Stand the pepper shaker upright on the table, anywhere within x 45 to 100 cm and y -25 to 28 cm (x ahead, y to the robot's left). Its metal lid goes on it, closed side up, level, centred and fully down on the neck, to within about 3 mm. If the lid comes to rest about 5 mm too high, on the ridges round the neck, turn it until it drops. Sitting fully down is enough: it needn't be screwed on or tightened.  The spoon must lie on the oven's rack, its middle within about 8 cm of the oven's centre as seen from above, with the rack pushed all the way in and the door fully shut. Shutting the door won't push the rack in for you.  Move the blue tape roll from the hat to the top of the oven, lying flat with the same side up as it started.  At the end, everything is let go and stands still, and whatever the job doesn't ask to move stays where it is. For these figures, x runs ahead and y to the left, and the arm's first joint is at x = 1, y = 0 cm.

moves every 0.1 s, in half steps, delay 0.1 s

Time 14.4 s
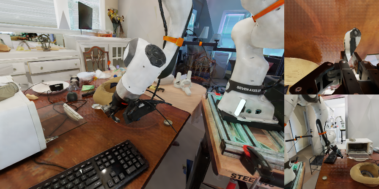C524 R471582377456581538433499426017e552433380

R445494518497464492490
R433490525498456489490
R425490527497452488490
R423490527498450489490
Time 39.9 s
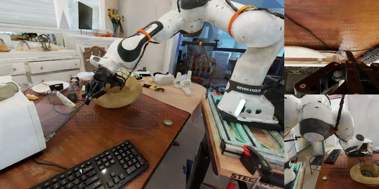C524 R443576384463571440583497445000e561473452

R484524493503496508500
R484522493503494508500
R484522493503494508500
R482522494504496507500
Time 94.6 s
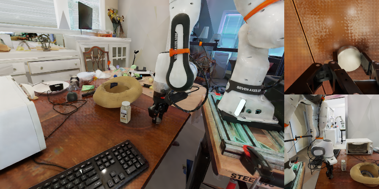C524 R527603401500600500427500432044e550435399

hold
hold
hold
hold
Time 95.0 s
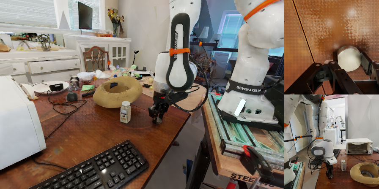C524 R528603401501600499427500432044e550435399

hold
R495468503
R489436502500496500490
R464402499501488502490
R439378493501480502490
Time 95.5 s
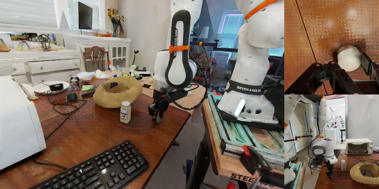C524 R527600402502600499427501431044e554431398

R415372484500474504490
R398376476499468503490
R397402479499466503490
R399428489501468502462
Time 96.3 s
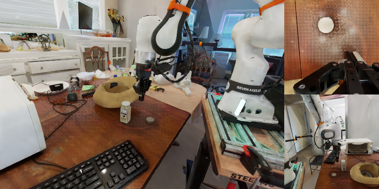C524 R503572398499600498448498415002e573416389

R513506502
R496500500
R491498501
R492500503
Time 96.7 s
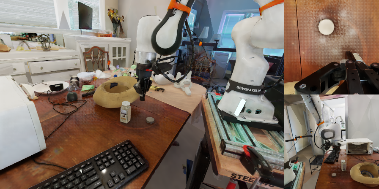C524 R505572398500600497447498415000e573416389

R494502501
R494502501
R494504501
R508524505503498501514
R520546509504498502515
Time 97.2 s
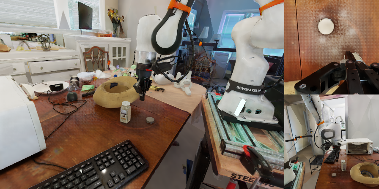C524 R505572398500600497447498415002e573416389

R533568512504496502528
R542586514504496500519
R531572512503498501516
R525568510503498501526
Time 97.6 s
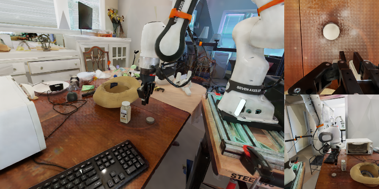C524 R510578399500600498449498414025e570418389

R519562507503498501518
R519558507503498501516
R513548506503498501508
R513542506503498501515
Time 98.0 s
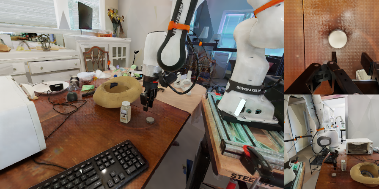C524 R514586401500600499450499413047e564422391

R510538505501498502514
R509536504501500502511
R509534504
R509532504
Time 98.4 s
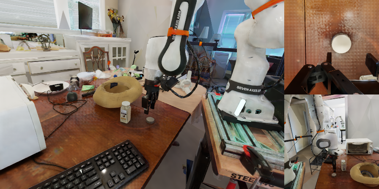C524 R516590401500600500451500413062e561424392

R509532504
R509532504503500501500
R507528503
R504522502
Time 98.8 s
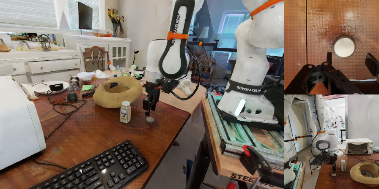C524 R517592402500600500451500413062e559426393

R500518500
R498514501
R497514499
R497514499
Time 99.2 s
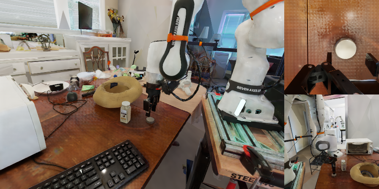C524 R518593402500600500451500413062e558427393

R499512498
R497510499
R496506500
R494502501
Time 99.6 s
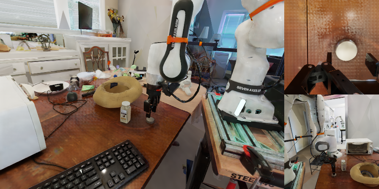C524 R518594402500600501451501413062e556428393

R493500500
R496500500
hold
hold
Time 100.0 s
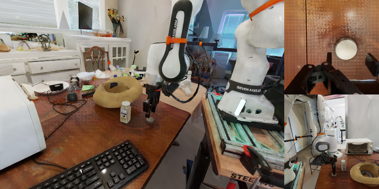C524 R517595402500600501451501413062e556428393

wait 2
R503512498
R503522498
R503530498
R502526499
R501524502
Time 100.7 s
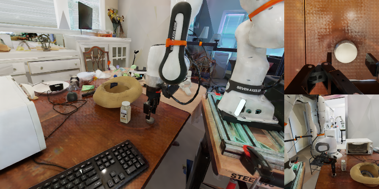C524 R518597401500600501451501413062e554430393

R499522503
R499520503498500501500
R499520503
R499520503
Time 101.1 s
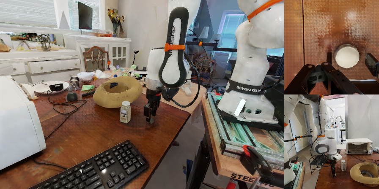C524 R519600401500600501451501413062e551433394

R498518501
R497512502
R496506500
R497502502
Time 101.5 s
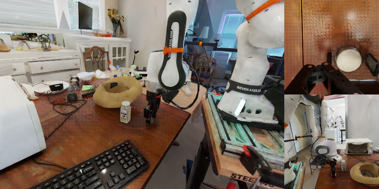C524 R519603401501600501451501413062e550435395

hold
hold
R498500501498500501460
R500500500498500501460
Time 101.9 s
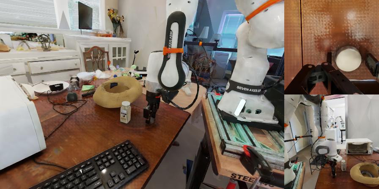C524 R518603401500600500451500413060e549435396

R500500500500500500460
R500500500500500500460
R502500499500498500460
R502500499500498500460
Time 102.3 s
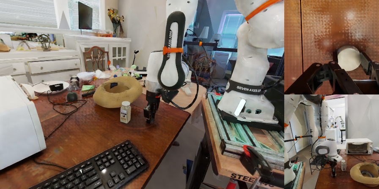C524 R518603401500600500451500413044e550435396

R500474500500498500460
R500448500
R497416499
R496386498
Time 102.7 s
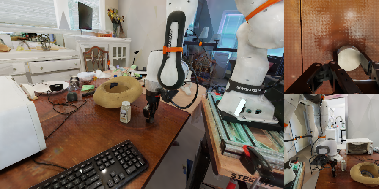C524 R517601402499600500452500413044e551434396

R495362496
R494346490
R482348483
R475354478496502498490
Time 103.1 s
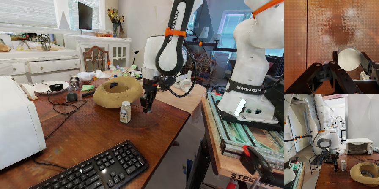C524 R512586403499600501454501411044e562423390

R462386477495498496490
R450416479497496495490
R448446485497496495490
R438470487500494496490
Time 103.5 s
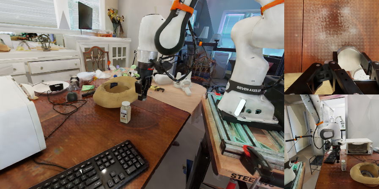C524 R504570400498600500457499410044e575415389

R436486488501494494490
R436494488501492494490
R447502490502492492490
R455506492502492492490
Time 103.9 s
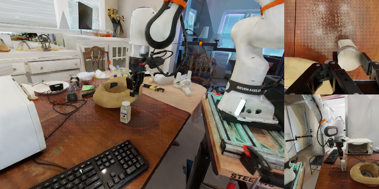C524 R494566399497600499460498408044e573416388

R463506493500492493490
R468504494501494494490
R474500495501494494490
R479498497501496494490
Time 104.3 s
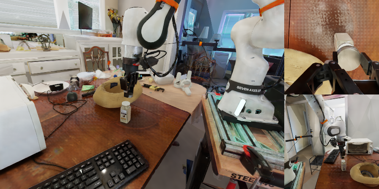C524 R488567398497600500463499407044e569418387

R482498497500496493490
R482496497499496494490
R482496497499496494490
R485498498500496496490
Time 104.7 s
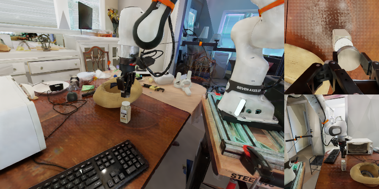C524 R485567398498600500465499406044e567419386

R492498498
hold
hold
R502496499
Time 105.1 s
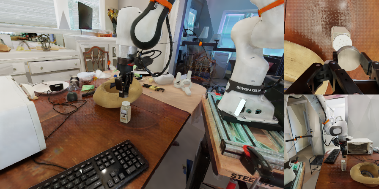C524 R483567398498600500466499406044e566420386

R502496499
R502496499
hold
hold
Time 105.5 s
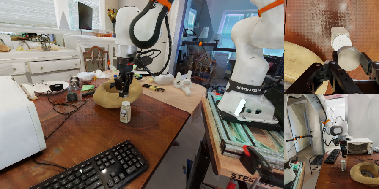C524 R483567397499600500466499406044e566420386

hold
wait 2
R504510500
R510518501
R513524502
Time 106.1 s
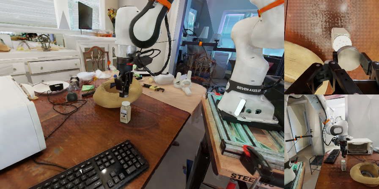C524 R483567397500600500466500406044e566420386

R510522501
R508520502
R506520501
R506520501
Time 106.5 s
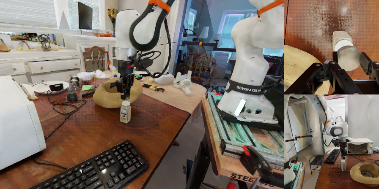C524 R485570398502600500466501406044e564421386

R507522500
R507522500
R507516500
R507510500
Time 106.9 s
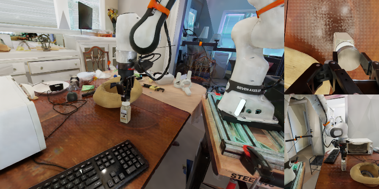C524 R486572398502600500466501406044e563422386

R504506500
R504502500
R503502498
R503502498
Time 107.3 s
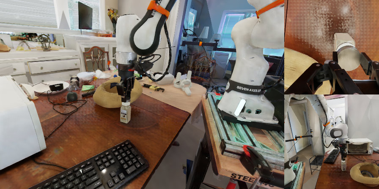C524 R486573398502600500466501406044e563423386

R506502499
R506500499
R503498498
R501496497
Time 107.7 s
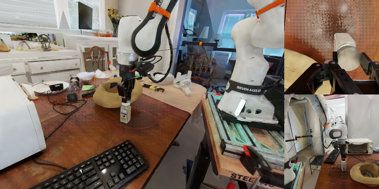C524 R486574398500600500466500406044e563423386

R501494497
R501494497
R501494497
R501500497
R502508499
R502514499
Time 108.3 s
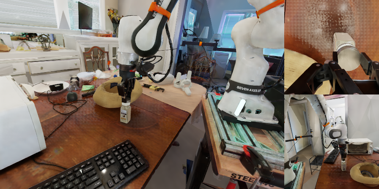C524 R486574398499600500466500406044e563423386

R503520501
R501526502
R499530503
R498528504
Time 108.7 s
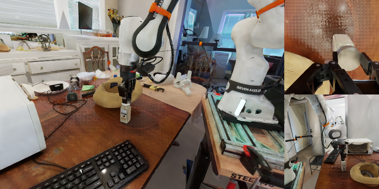C524 R487575397499600499466499406044e563423386

R496530505
R494530506
R496530505
R498528504
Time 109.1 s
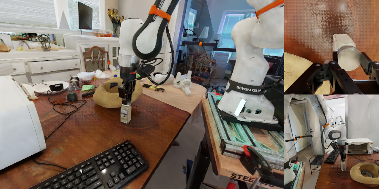C524 R487576397499600499466499406044e562423386

R496524505
R493518504
R491516505
R491514505
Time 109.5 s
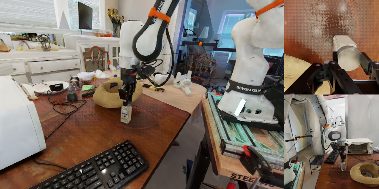C524 R488578397499600500466499406044e561424386

R491514505
R490512504
R492508503
R494504501
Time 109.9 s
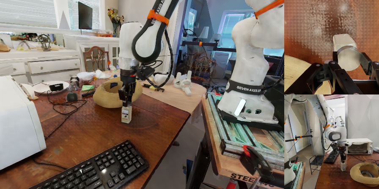C524 R487579398499600500466500406044e560425386

hold
hold
hold
R502504499
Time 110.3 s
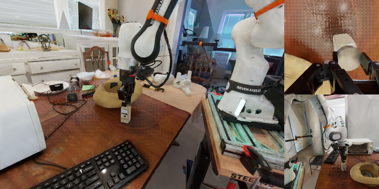C524 R486579398499600500466500406044e559425386

R502504499
R502504499
R502504499
R502504499
R502504499
R502504499
R502502499501500497526
R502502499501500497526
R502502499501500497526
R502500499499500498519
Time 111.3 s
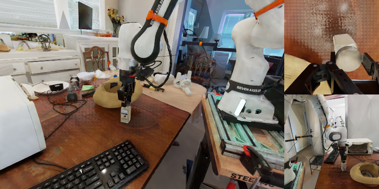C524 R486580398500600500466500406055e559426386

R501492497500500500511
R501488497
R501486497
R503488498
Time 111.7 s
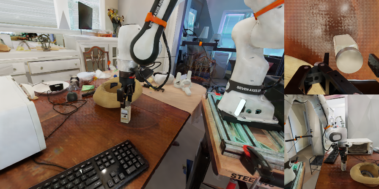C524 R486581398500600500466500406070e558427386

R503488498
R506490499
R506492499
R507494500
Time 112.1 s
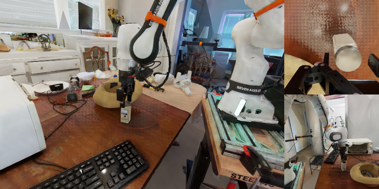C524 R486580398500600500466500406070e558426386

R507498500
R508500502
R508500502
R506500501
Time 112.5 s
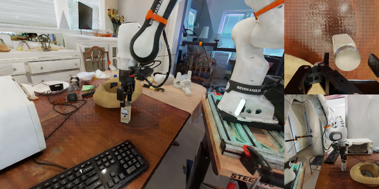C524 R486579397500600500466500406070e559426386

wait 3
R498500504
R498500504
hold
hold
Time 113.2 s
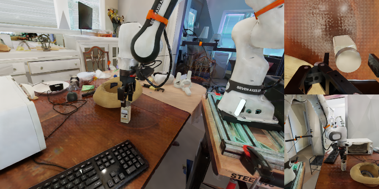C524 R487579398500600500466500406070e559425386

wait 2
R497476499
R497450499
R498424504
R503406505
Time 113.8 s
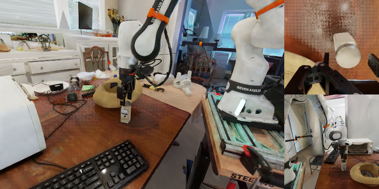C524 R486576398499600501466501406070e561424386

R499426533499500498492
R494452558499500498492
R491482574501500497494
R487504586500498496493
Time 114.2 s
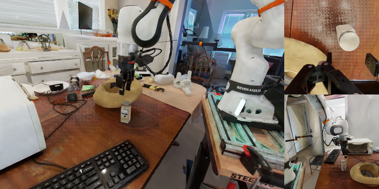C524 R484565403497600501465500406061e567419388

R477514592501494494493
R468518593502494496495
R460524595502492496492
R458530596502492496492
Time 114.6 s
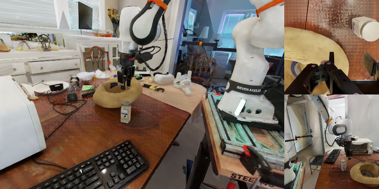C524 R483564414497600502464501407054e567419391

R457532595501492494495
R456532596500494496493
R454532597501494497493
R455530594501494497493
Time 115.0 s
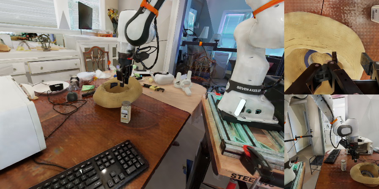C524 R479566430497600505465504406044e562423396

R454532592498492497491
R457532586498492497492
R457530576498494497495
R461530562496494498500
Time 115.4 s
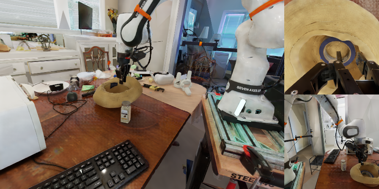C524 R475568442497600507466506406032e558427400

R467526537496494498500
R471526530494494499495
R473524524494494499495
R475522525494496499500
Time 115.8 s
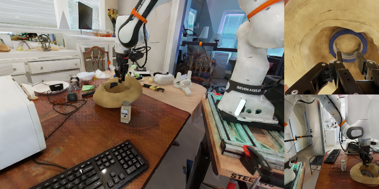C524 R472569451497600509466507406029e555430402

R476522522493496497500
R478522521493496497500
R477522519493496497500
R477522519493496500500
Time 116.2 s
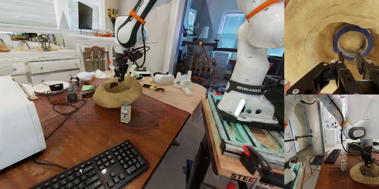C524 R471569454497600509466508406027e554432404

R478522518493494500500
R481522514493494500500
R481520507493496500500
R482520502492496498500
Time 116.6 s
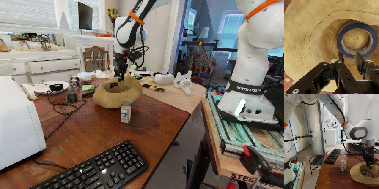C524 R471570457497599510467508406027e553433405

R482520497492496498500
R483520496492496498500
R483518496493496500500
R486516500493496500500
